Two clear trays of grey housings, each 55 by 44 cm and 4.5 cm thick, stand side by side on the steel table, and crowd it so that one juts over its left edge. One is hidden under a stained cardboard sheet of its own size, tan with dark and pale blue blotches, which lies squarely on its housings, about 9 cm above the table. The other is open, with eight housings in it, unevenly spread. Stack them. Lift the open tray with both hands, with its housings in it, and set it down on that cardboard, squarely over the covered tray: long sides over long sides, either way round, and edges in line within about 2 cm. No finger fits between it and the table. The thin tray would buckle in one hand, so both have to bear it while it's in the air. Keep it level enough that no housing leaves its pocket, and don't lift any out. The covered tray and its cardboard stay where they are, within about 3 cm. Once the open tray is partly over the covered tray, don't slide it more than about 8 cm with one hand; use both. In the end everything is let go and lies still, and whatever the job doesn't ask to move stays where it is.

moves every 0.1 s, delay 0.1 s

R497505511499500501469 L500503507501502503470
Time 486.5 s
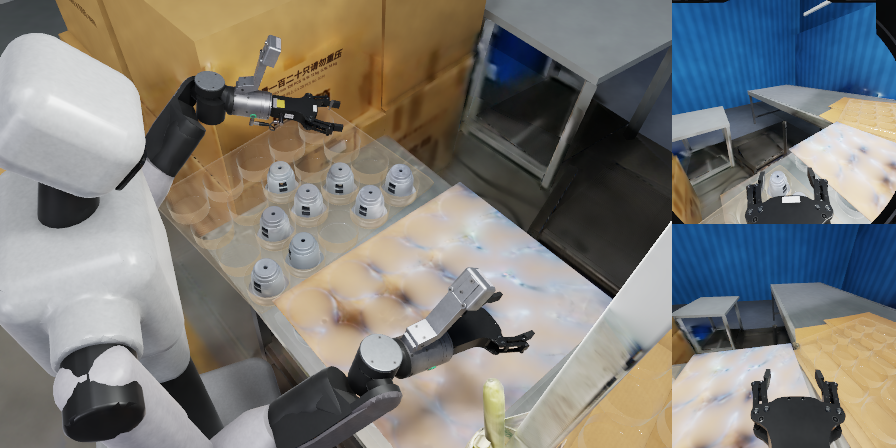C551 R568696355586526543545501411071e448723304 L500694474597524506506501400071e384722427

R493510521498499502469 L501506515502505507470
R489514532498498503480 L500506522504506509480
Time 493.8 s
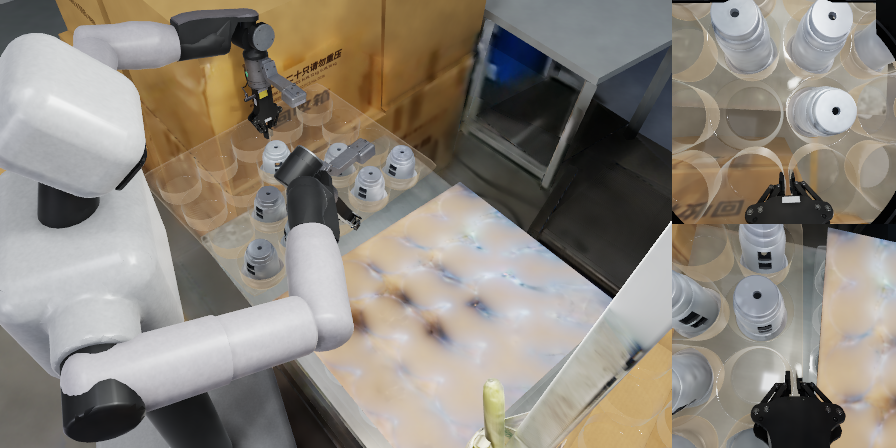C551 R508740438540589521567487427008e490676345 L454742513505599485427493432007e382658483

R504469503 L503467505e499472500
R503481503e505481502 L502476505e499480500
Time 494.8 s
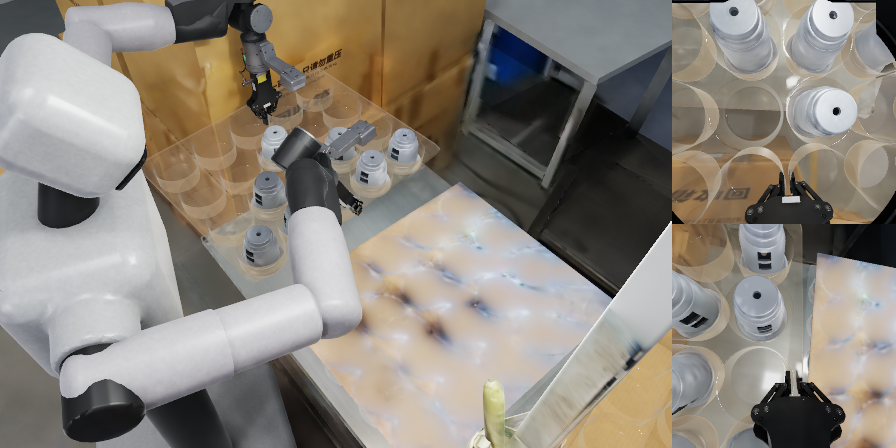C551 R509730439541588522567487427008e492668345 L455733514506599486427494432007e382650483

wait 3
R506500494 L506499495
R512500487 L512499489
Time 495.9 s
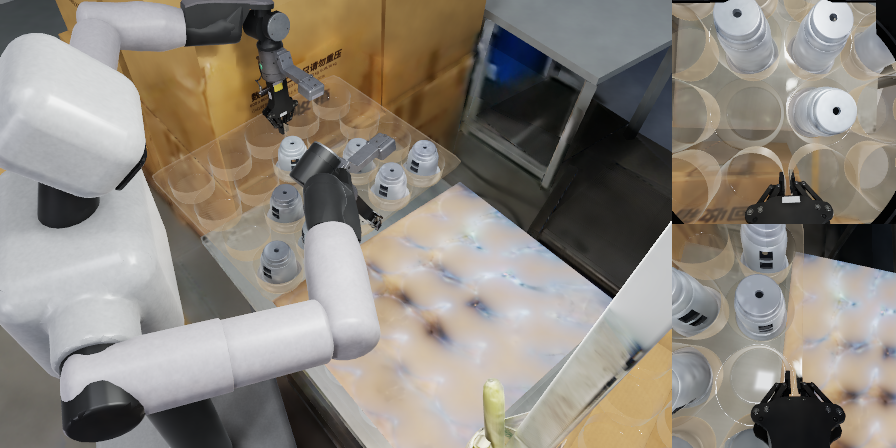C551 R520730427543588521567484427009e498664334 L467732503506599486427495432007e388648484

R517500480 L517502481
R517500480499501500492 L516502481
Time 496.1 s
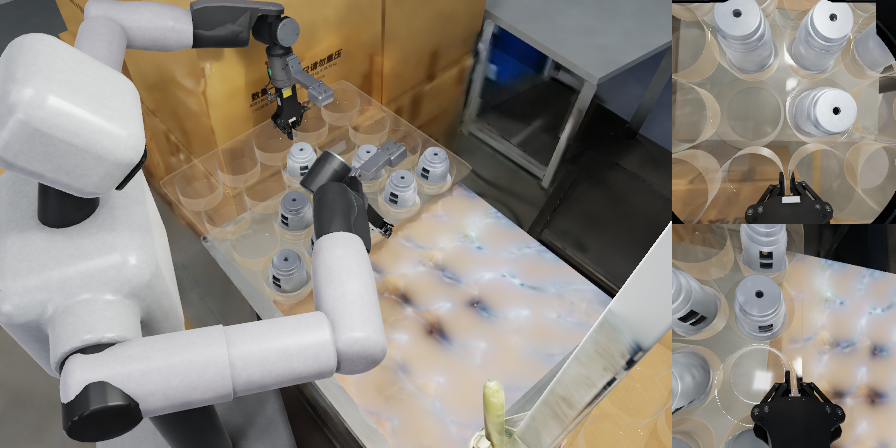C551 R525730422544588520566483427009e500664329 L472732499507599486426495433007e391647484

R520500476e506489480 L520502478
R526500471499501499492e507488476 L526501473500502500494
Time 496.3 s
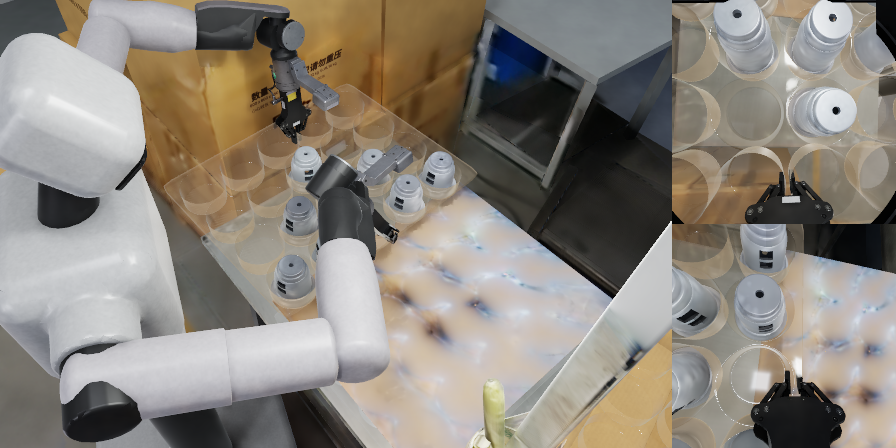C551 R528730418544588519566483427009e501663326 L475732495507599485426495433007e394647484

R518499480 L517502481
R517500480 L517502481e517492498
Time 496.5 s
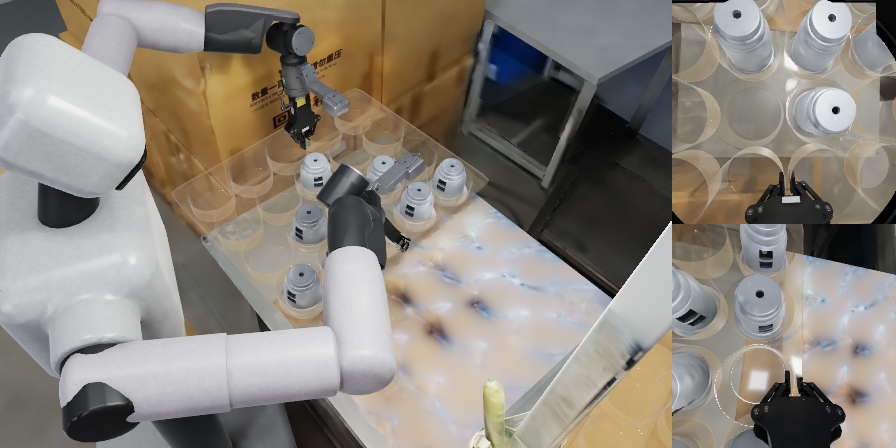C551 R532730413545588518565482426009e502661322 L480731490507599485425496434007e397646484

R520500477499500500491 L520503478e522491497
R525499472499501499491 L526500474500502500494
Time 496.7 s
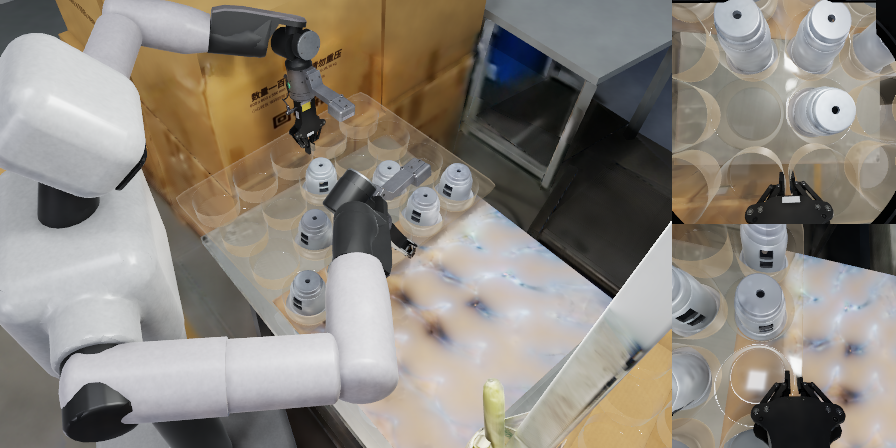C551 R536730409545588517565481426009e503660318 L483732486507599485425495434007e401645483

R516499481 L517501483
R516500480 L516502482
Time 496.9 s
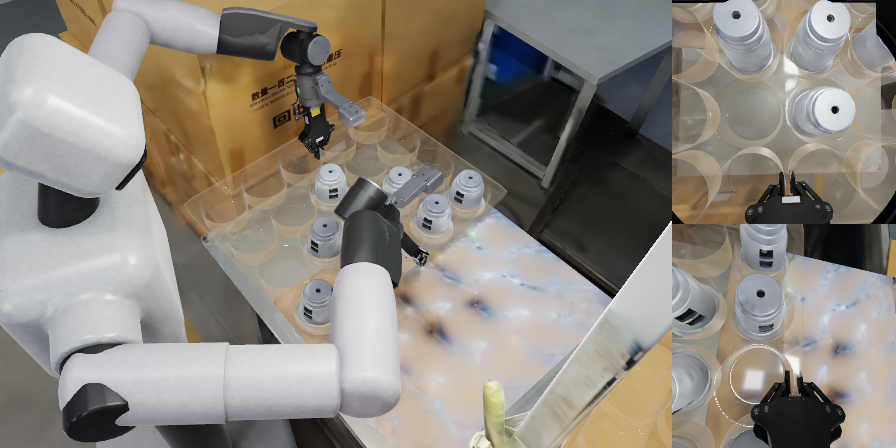C551 R540730404546587516564480426009e503659314 L489732482508599485424496435007e405643483

R520500477499501500491 L520502478
R526499471 L526502473
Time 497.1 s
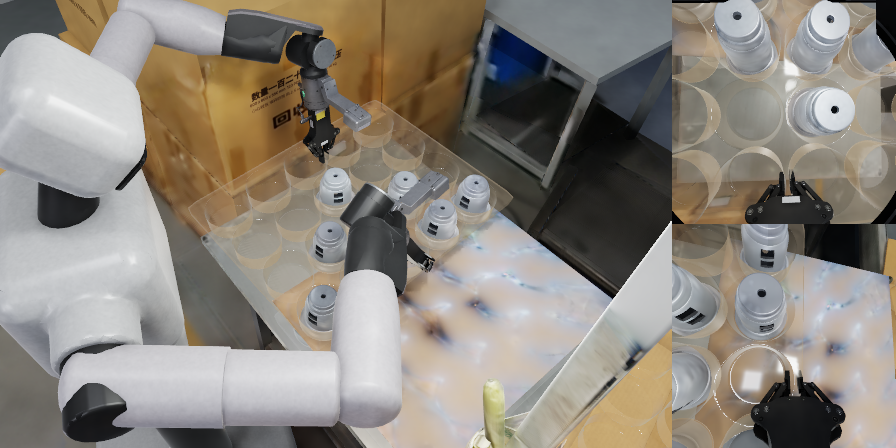C551 R543730400546587516564480426010e503659311 L492732478507599484425495435007e409643482

R517499481 L518502482499501500494
R517500480500501500491 L517502482
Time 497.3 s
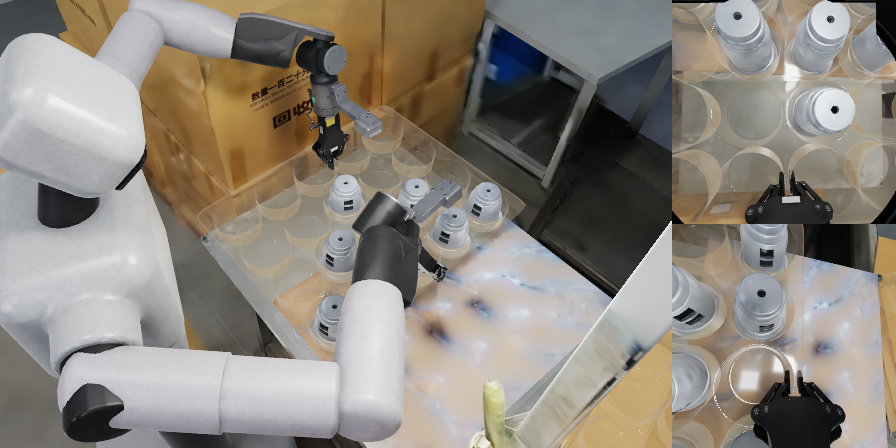C551 R548730395547587515564479426010e503658307 L497732473508598484424495435007e413643481

R520500478 L521502478
R525499471499501499491 L526502472500502500494
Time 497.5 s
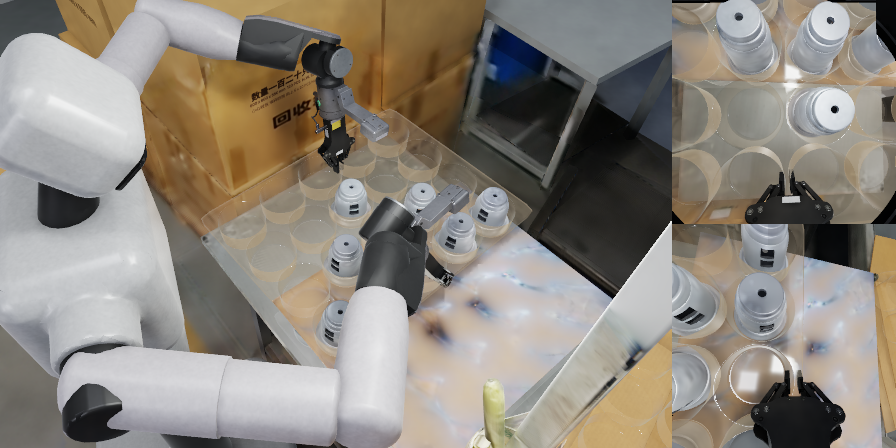C551 R551730391547587515564479426010e503658305 L500732470508598484424495435007e417643480

R517499480 L517502481
R517499481 L517502481
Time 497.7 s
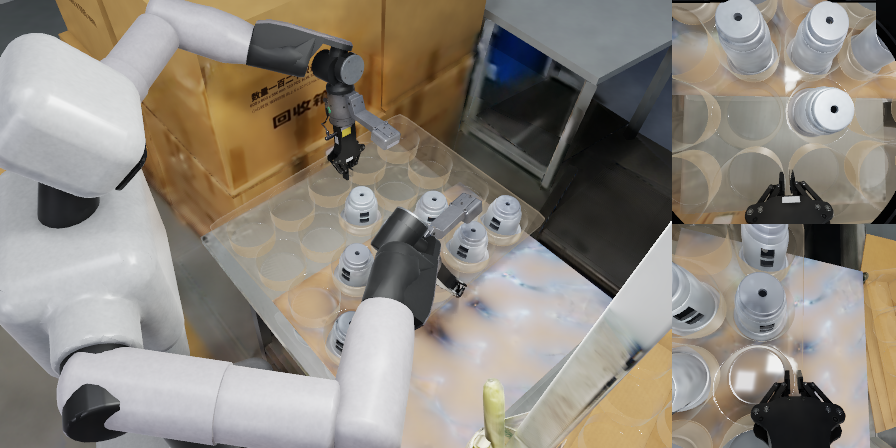C551 R556730386547587514563477426010e503658301 L505732465508598484423495436007e422643478

R521500477500501499491 L521502478
R526499471 L526502472499501500494
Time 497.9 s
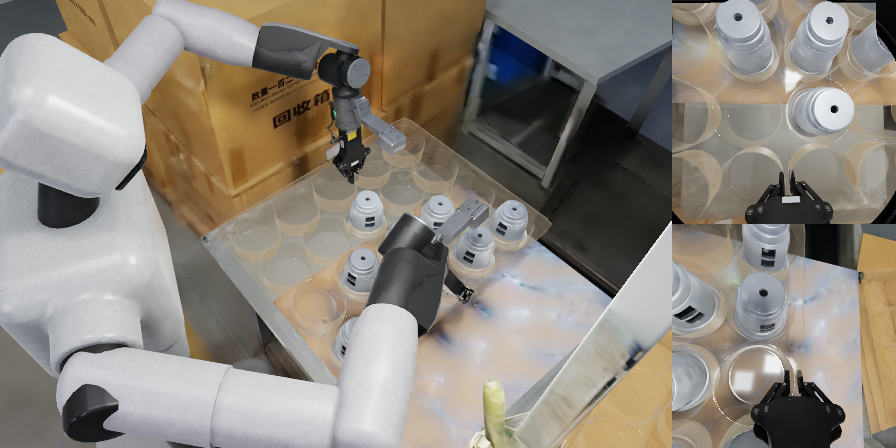C551 R559730382548587514563477426010e503657299 L509732461508598484423495436007e425643477

R517499481 L517502481
R515499483499501500490 L514502483
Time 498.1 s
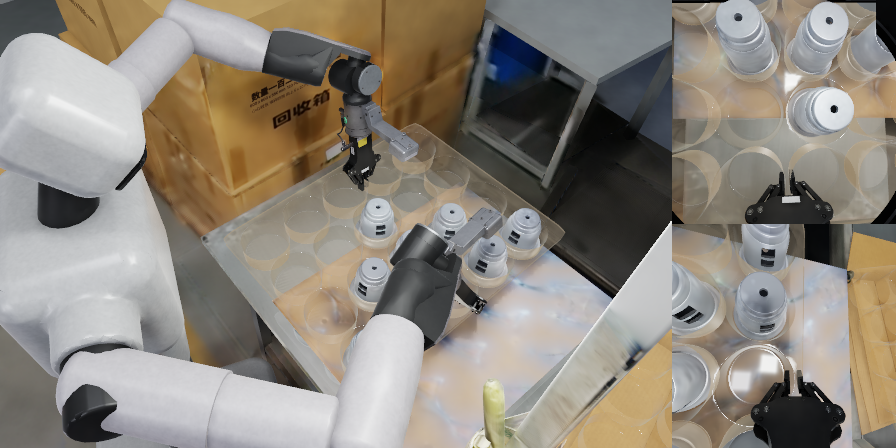C551 R563730377549587513562476425010e502657296 L514732456508598483423495436007e430644474

R515499484 L514502484
R515499483 L515502483
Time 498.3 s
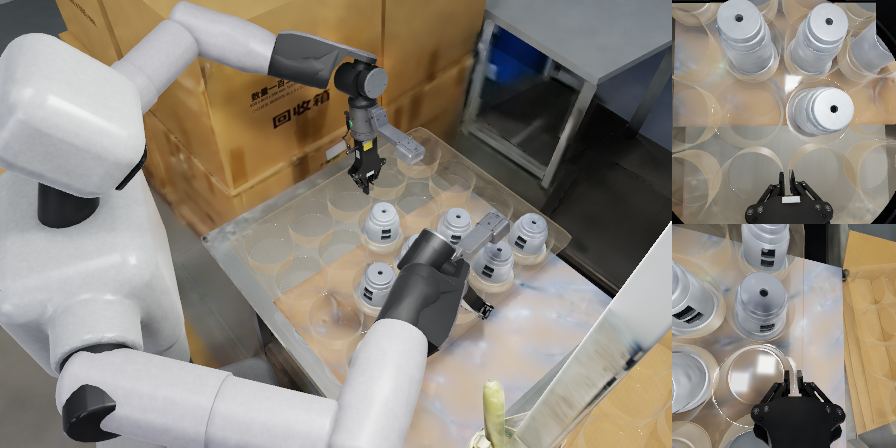C551 R566730374549587512562475426010e502657295 L516732454508598483423495436007e433644473

R512499486500501499490 L512502487500501500494
R508499491 L507502491
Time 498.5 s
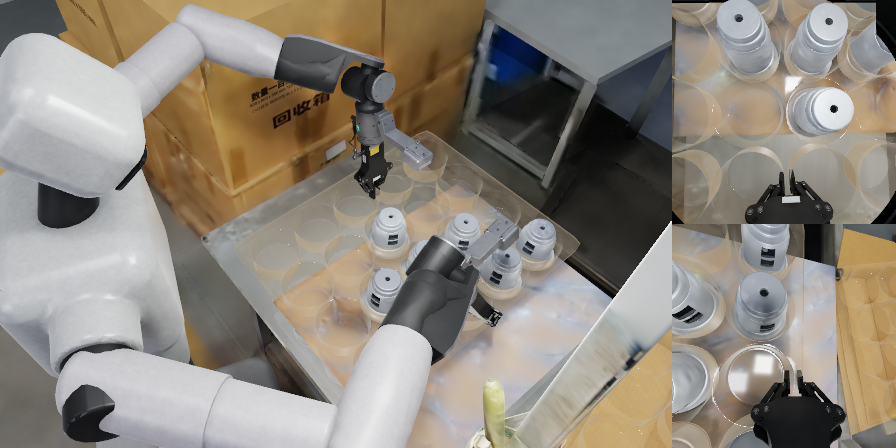C551 R569730371549586511562475426010e502656293 L520732450508598483423495437007e436645471

R507499493 L506502493
R507499494 L506502493
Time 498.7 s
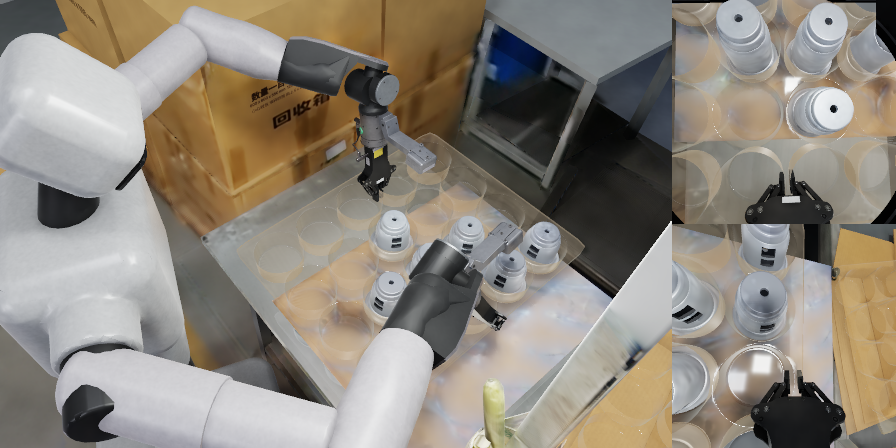C551 R570730369549586511561474425011e502656292 L521732449508598483423495437007e438645470

R506499494 L505502493
R505499494 L504502494
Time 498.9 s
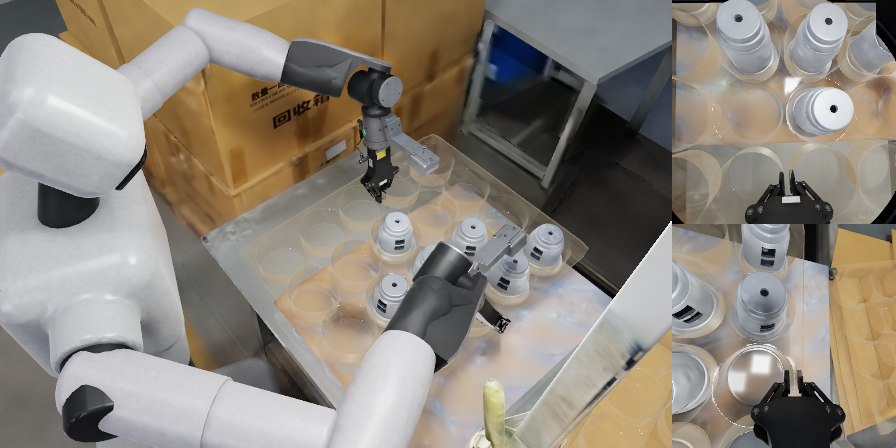C551 R571730368550586511561474425011e502656292 L523732448508598483422495437007e439645469

R505499495 L504502494
R505499495 L504501494
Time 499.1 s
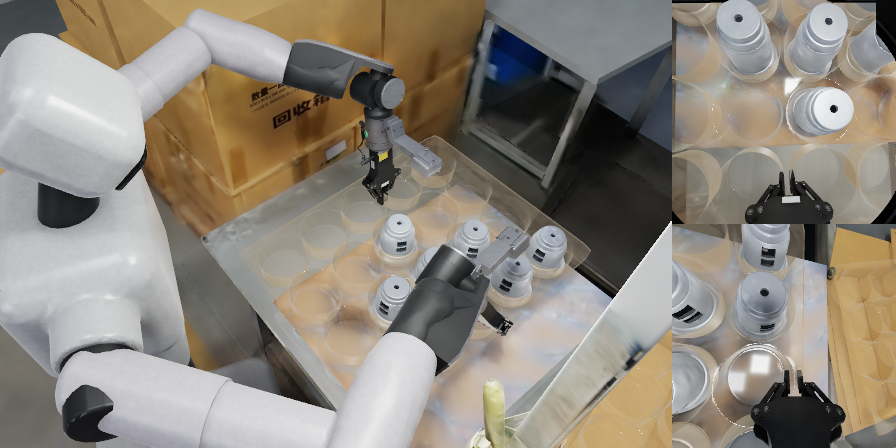C551 R572730367550586511561474425011e502656291 L523732447508598483422495437007e440645468

R505499496e500493500 L503502495
R503499497e500493501 L501502497
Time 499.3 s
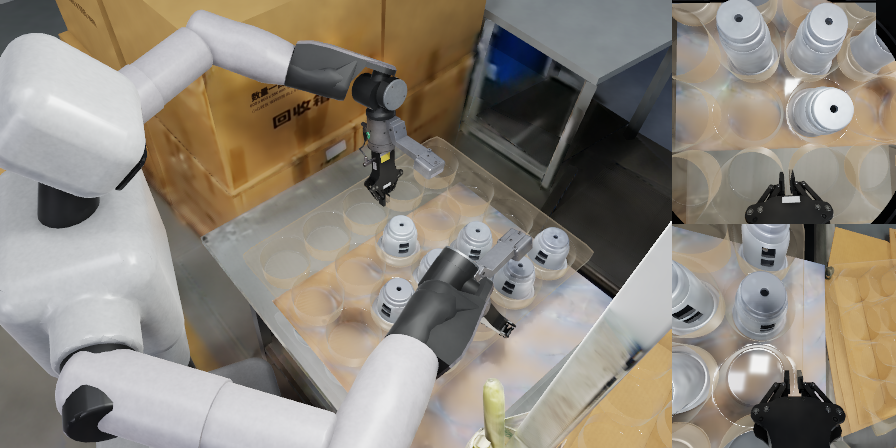C551 R573730366550586511561474425011e501656291 L524732446508598483422495437007e441645467

R501498499 L500502499
hold
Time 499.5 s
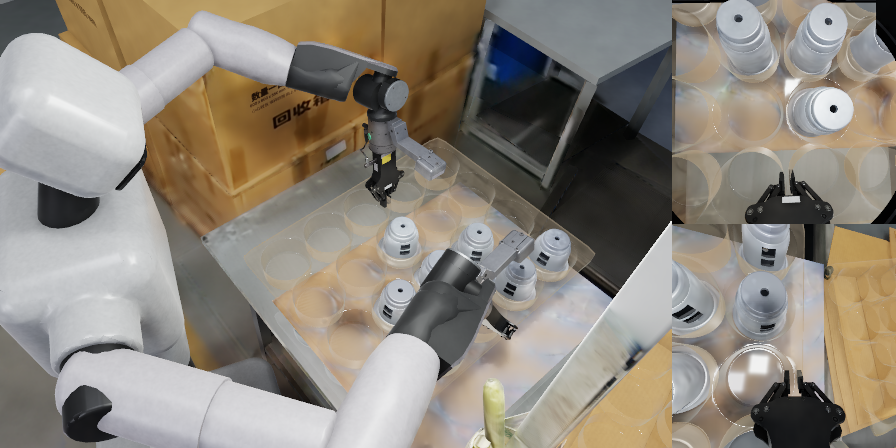C551 R574730365550586511561474425011e501654291 L525732445508598483422495437007e441646467

L499502500
L498502500
L498502500
L499502500
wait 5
Re501486505
Re501471510
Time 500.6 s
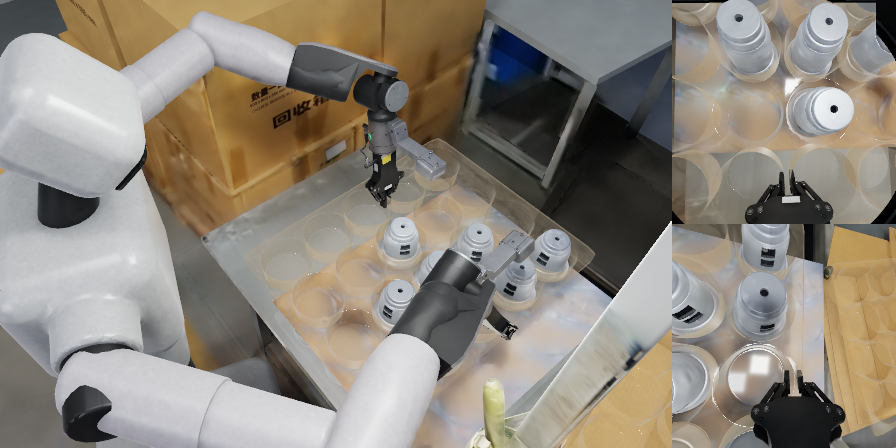C551 R574730365549586511561475425011e501653291 L525732445508598482423495437007e441646467

R501498500e501465515
R502498500e499464518
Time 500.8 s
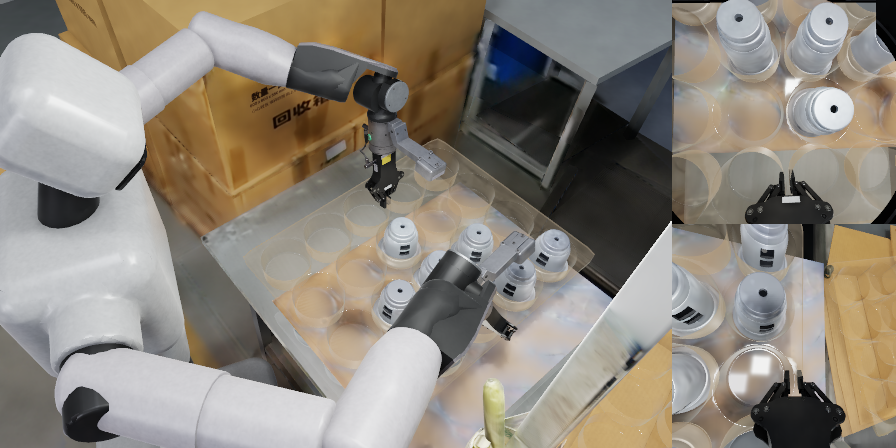C551 R574731365549586511561475425010e502648293 L525732445508598483423495437007e441646467

R501498500e498462521
R502496499e496460524
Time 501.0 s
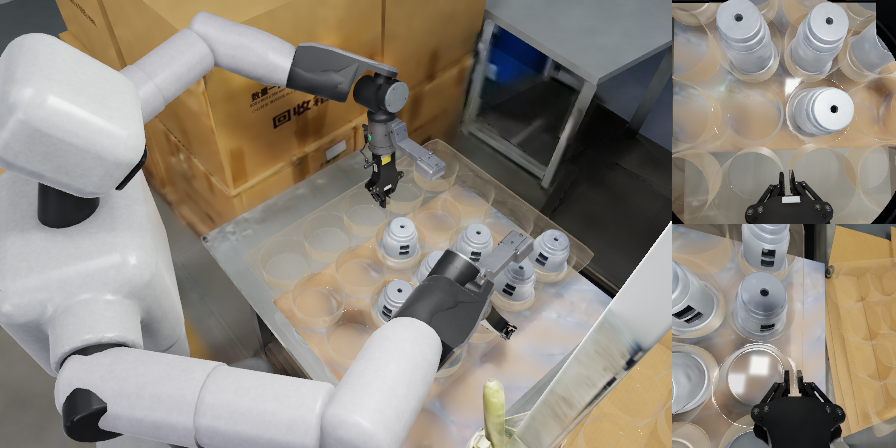C551 R573731366549586511562474425011e502643295 L524733445507598483423495437007e441646467

R504495498e494459527 L501498499
R504495498e492460530 L501498499
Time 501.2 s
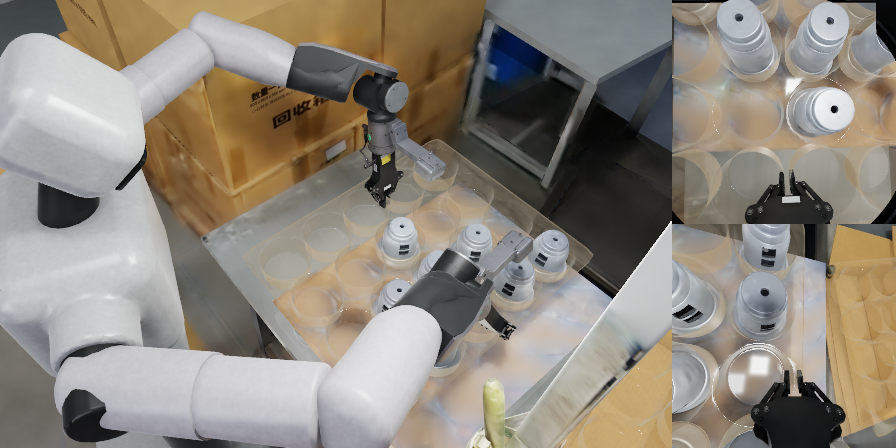C551 R573731366549587511562474426011e501637299 L524733445507598483423495437007e441646467

R504495497e490462533 L501498498
R505495496e491471526 L501498498
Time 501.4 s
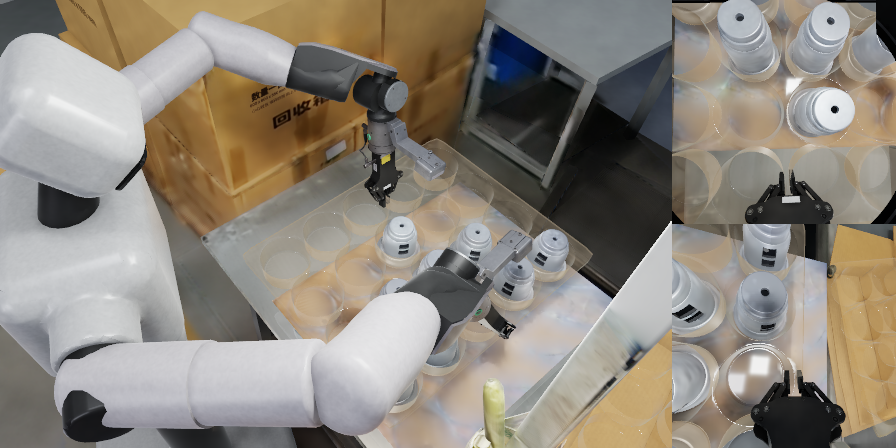C551 R573731366549587511562475426011e500632303 L524733446507598483423495436007e441646467

R505495496 L501498498
R505496496 L501498497
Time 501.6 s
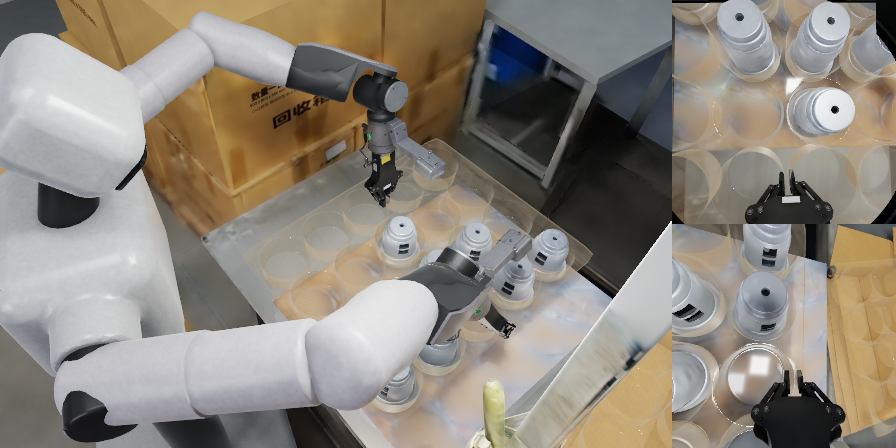C551 R573731366549587511562474426011e499629306 L524733446507598483423495436007e441646467

R504496495 L501498497
R504497495 L501499497
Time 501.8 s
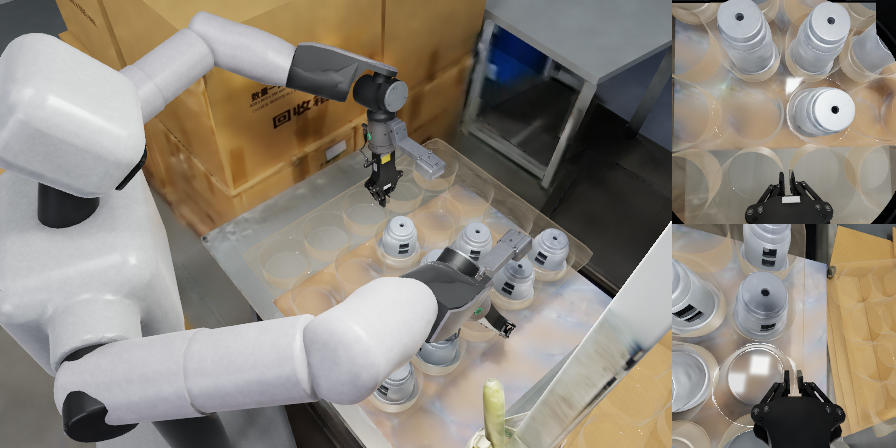C551 R573731366549586511562474426011e499628307 L524733446507598483423495436007e441646467

R504498495 L500499498
R503499496
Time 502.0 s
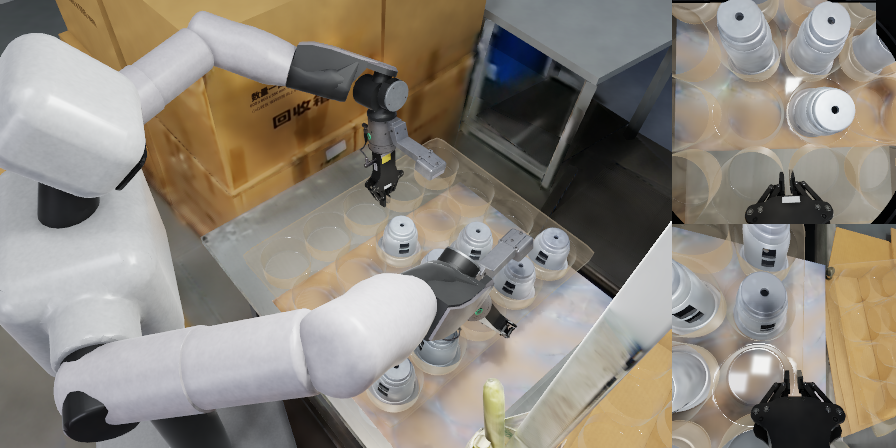C551 R573730366549586512562475426010e499626308 L525732446508598483423495437007e441646467

R503500497
R502500497
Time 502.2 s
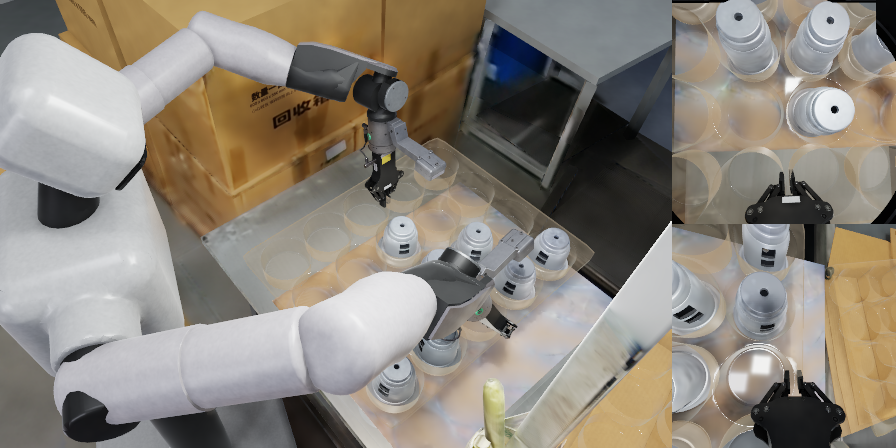C551 R573730366549586511562475425010e498626308 L525732445508598483423495437007e441646467

R502500497
R502500498
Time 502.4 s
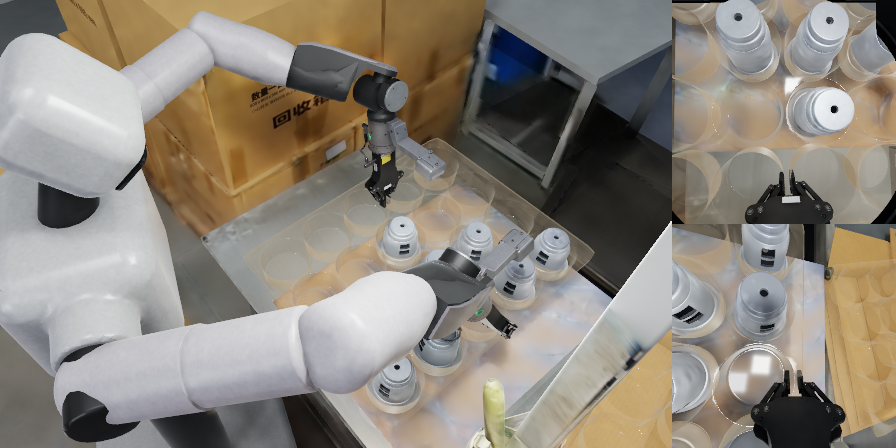C551 R574730366549586511562475425010e498626308 L525732445508598483423495437007e441646467

R501500498
R501500498
R501500498
hold
R506499492498501499490 L505500494500501499494
R511498486497501498490 L511500488
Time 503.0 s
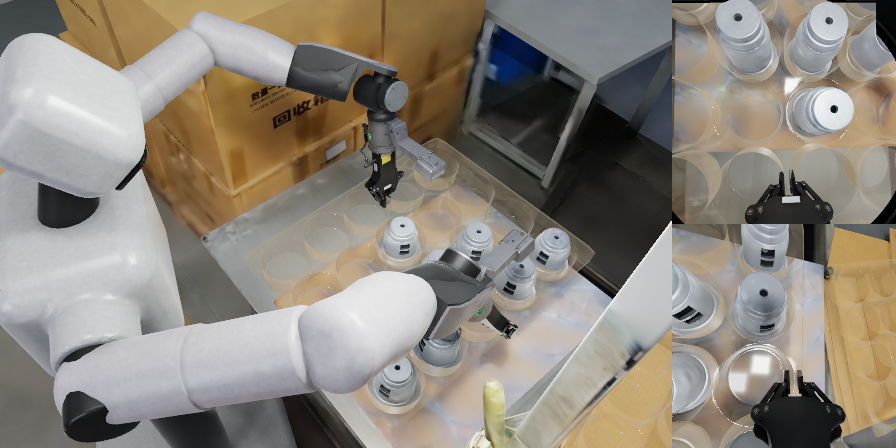C551 R574730365549586511561475425010e498626308 L525732445508598483422495437007e442646467

R519500476496501497490e504512484 L519502478
R522503471495501497490e505516481 L522504473499500500494
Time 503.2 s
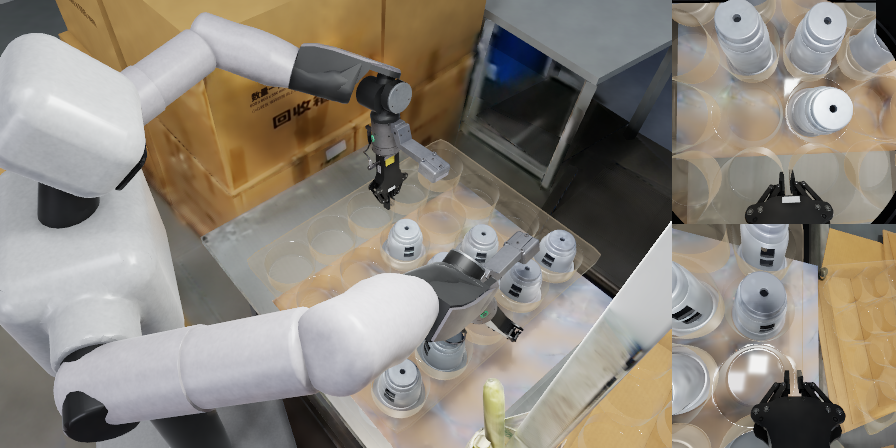C551 R577729362551585509561472426011e499627307 L528732442509598482422496437007e444646465

R520505471496502497490 L521505473
R512503483498501498490 L512504485
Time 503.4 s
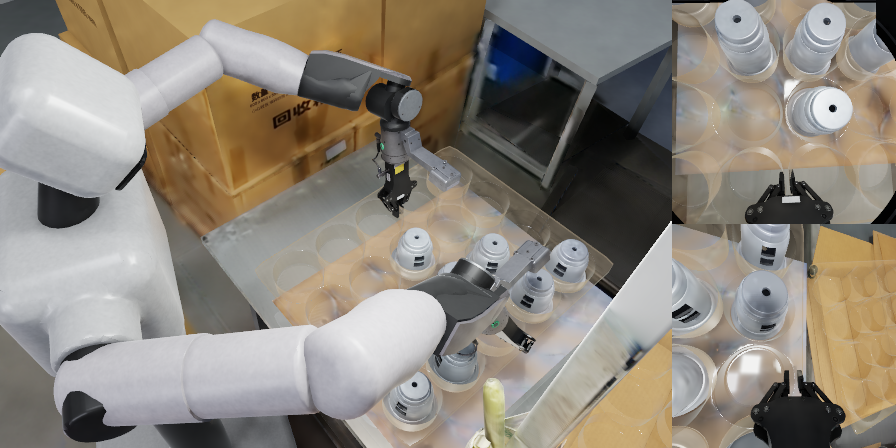C551 R581729357553585506559468426012e499629303 L532732436509598482422495438007e448647461

R509505486498500498490 L509505488
R510506487e504517486 L509507488
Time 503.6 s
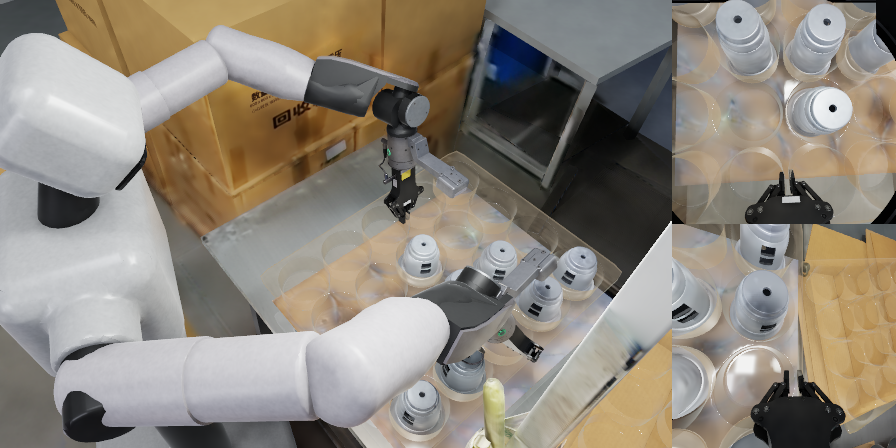C551 R583730354554584505558466426012e500630302 L535732433509598482422496438007e450648458

R510506485497500499490e504520483 L509507487
R505506491 L505505493500500500494
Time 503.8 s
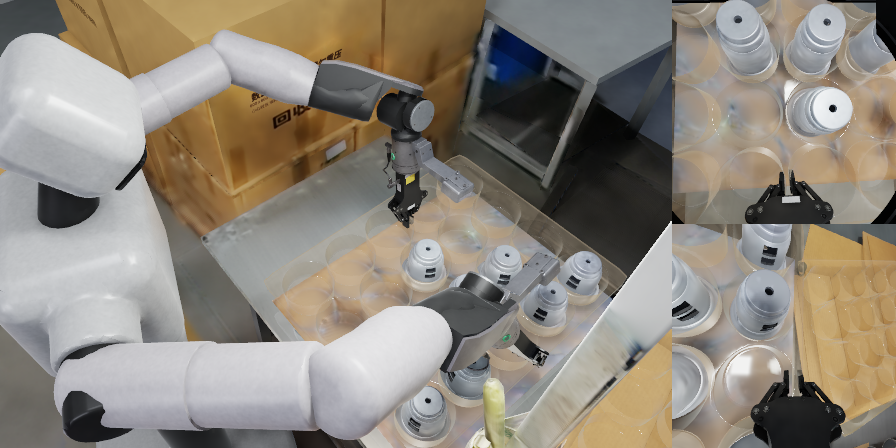C551 R585730351555583504559464427012e500633300 L537733431509598481422495438007e452649456

R503507494 L503508496
R503508495 L503510497
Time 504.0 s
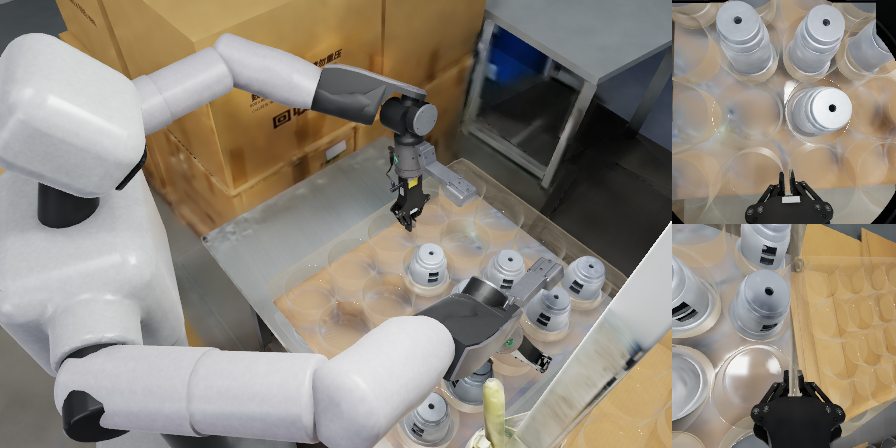C551 R586731349555583503558464427012e501635298 L538734429509598481422495438007e453649454

R503509495499500499490e502518490 L502510497
R502507497e502520488 L501508499
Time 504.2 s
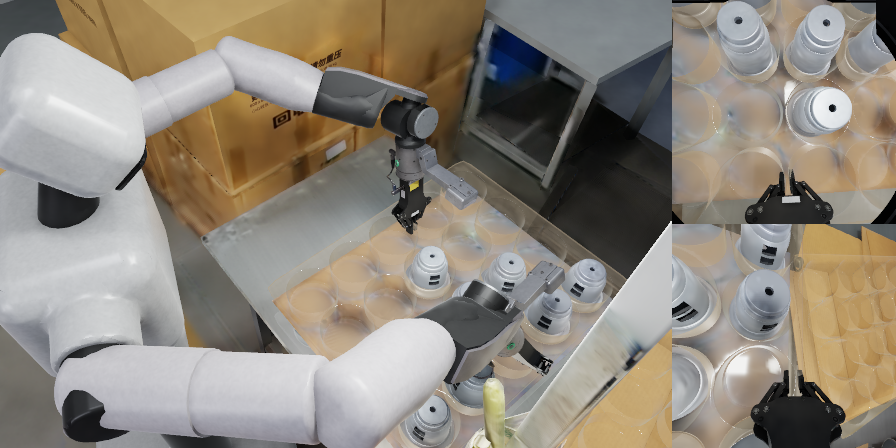C551 R587733349556583503558463428013e501637297 L538735428509598481422495438007e454650453

R500508499 L500508501
R500508499 L500509501
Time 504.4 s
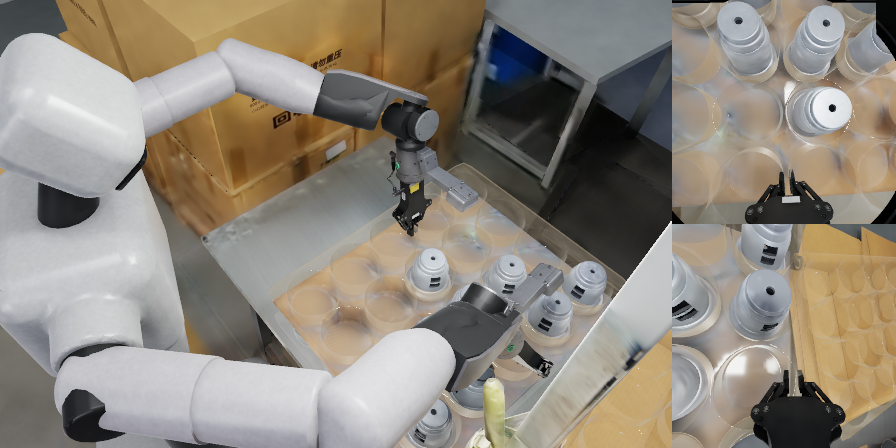C551 R587734348556583502558462428013e501640296 L538736428509598481422495438007e454651453

R500506499 L499508501
R500504500e501512495 L499507501
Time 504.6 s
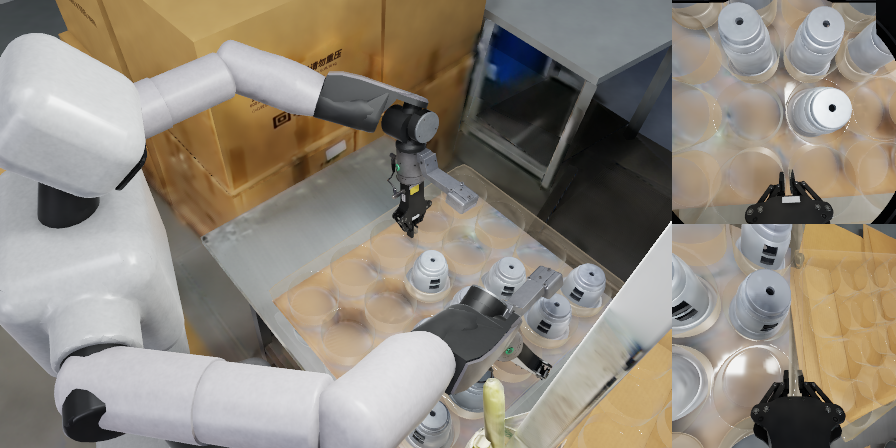C551 R587735348556583502558463427013e501641295 L539737428509598481422495438007e455652453

R501504500e501513494 L499507502
R500504500 L499506502
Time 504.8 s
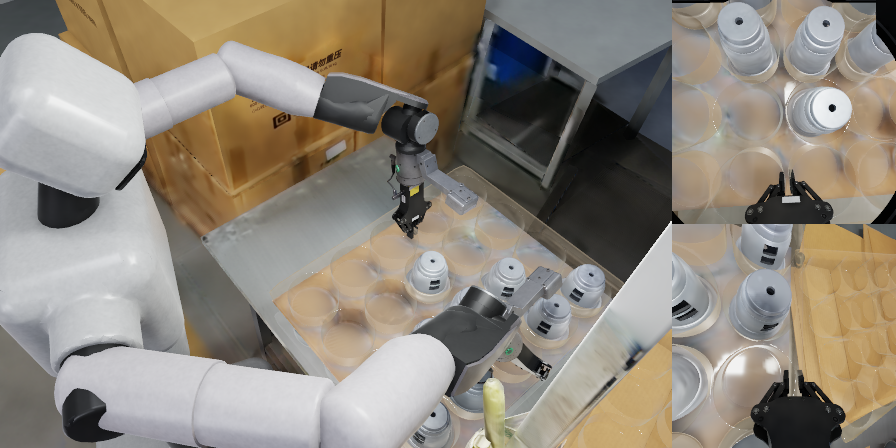C551 R587736348556583502558462428013e502643295 L539738428509598481422495438007e455652453

R500502500 L499505501
L500503501
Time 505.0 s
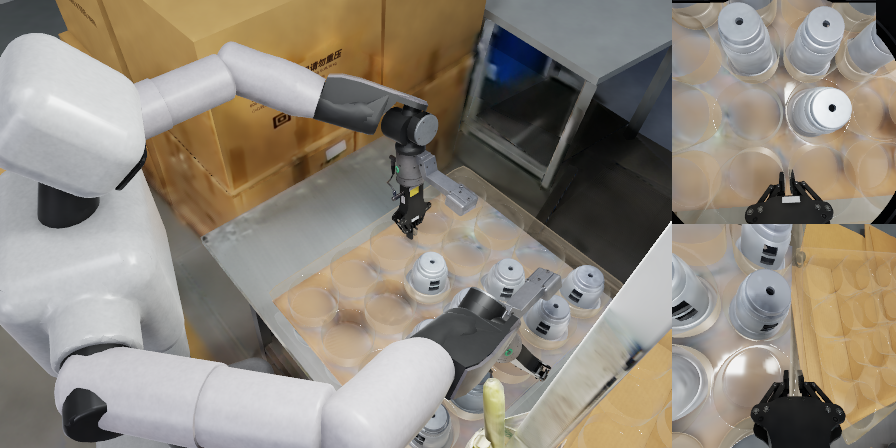C551 R587737348556583502558463428013e502644294 L538739428509598481422495438007e455652453

L500503502
L499503502
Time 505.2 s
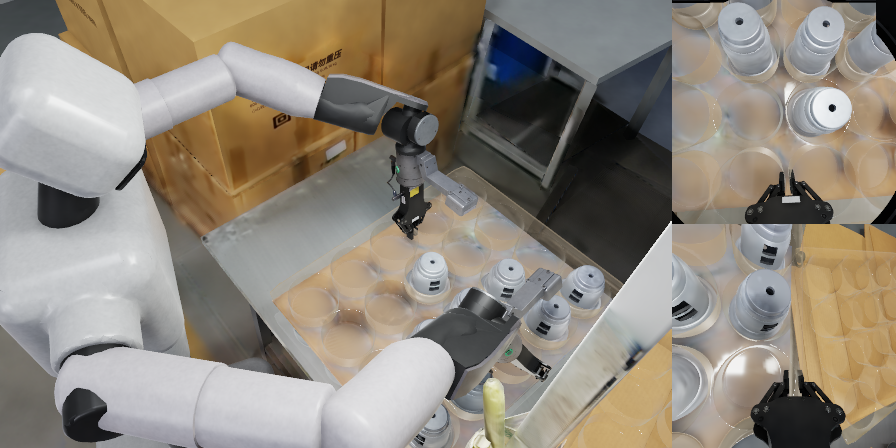C551 R587737348556583502558463427013e502644294 L539739428509598481422495438007e455652453

L499503502
L499503502
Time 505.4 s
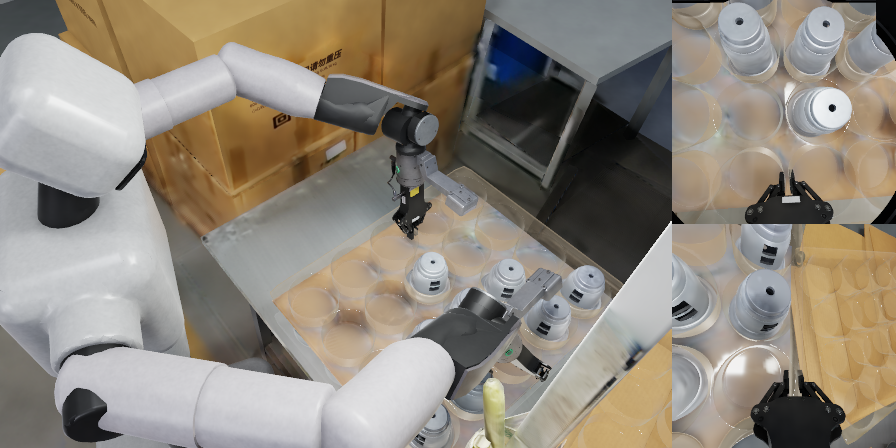C551 R587737348556583502558463428013e502644294 L539739428509598481422495438007e455652452

L499502502
L499502501
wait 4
R500500500500500500526 L500500501500500500525
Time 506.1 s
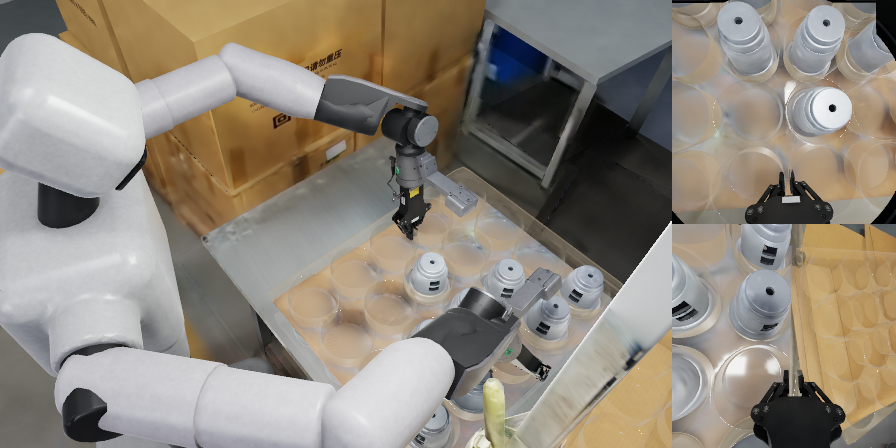C551 R587737348556583502558463428013e502645294 L539739428509598481422495438007e455653452

R500500500500500500526 L500500501500500500525
R499502500500500501521 L500500500500500500519
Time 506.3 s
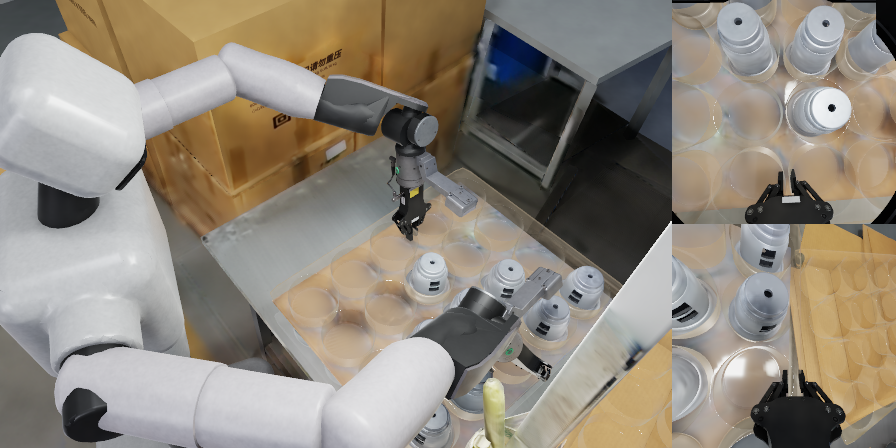C551 R588736348557582502558462428024e502645294 L539739428509598481422495438019e455653452

R497505499500500501505
R496504499
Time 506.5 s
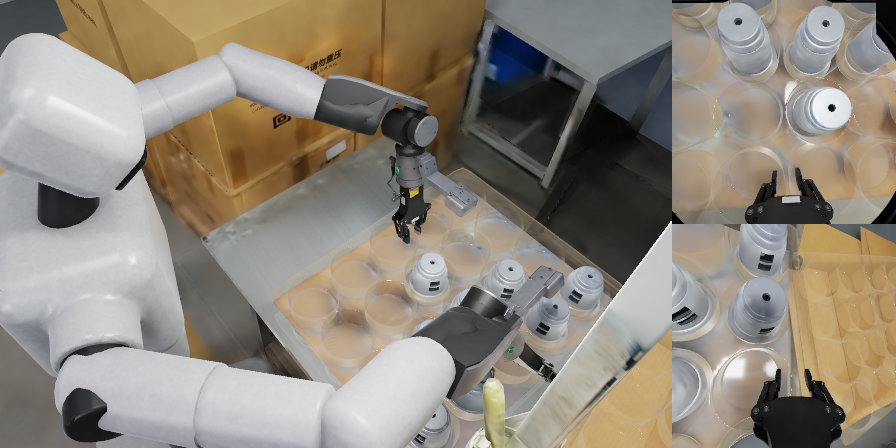C551 R588735348557582502557462427037e502644294 L539739428509598481422495438030e455653452

R496504499
R498503498
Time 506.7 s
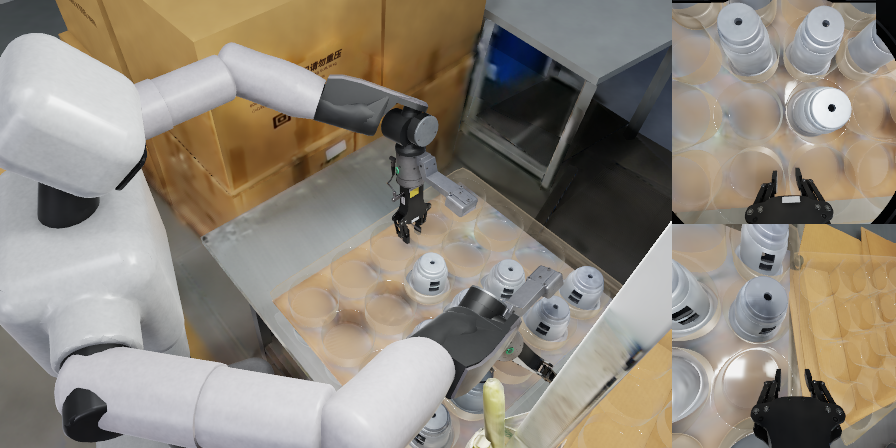C551 R588736348557582502557462427037e502644294 L539739428509598481422495438030e455653452

R497493502498500500500 L500491500500500499500
R494484505497500498500 L500482500501500498500
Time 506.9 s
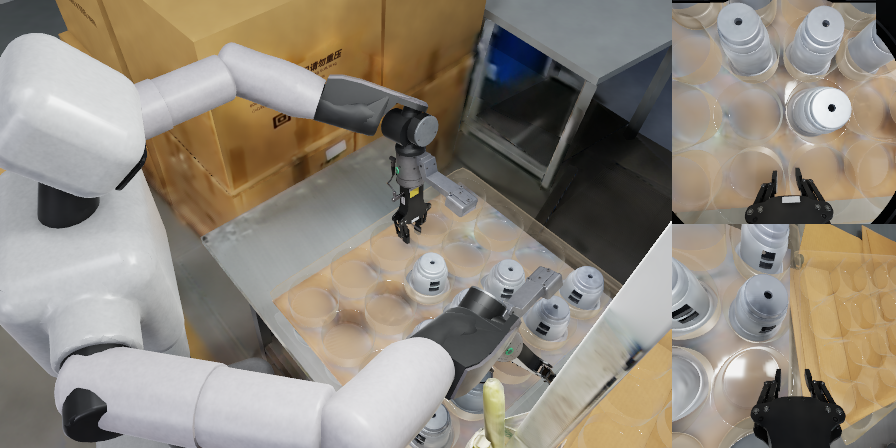C551 R587736348557582502557462428037e502644294 L538739428509598481422495438030e454652453

R493468513497500496500 L502468500503500494500
R491460516497500497500 L502461499505501491500
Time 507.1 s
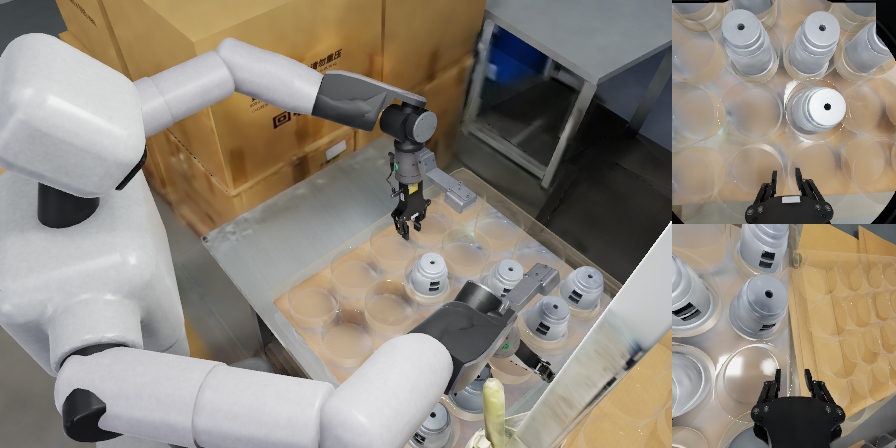C551 R586733348558582499556459428037e501642294 L538735429511598483422498437030e453650455

R491455518498499497500 L502458499507501489500
R491456518499499497500 L501459498508501488500
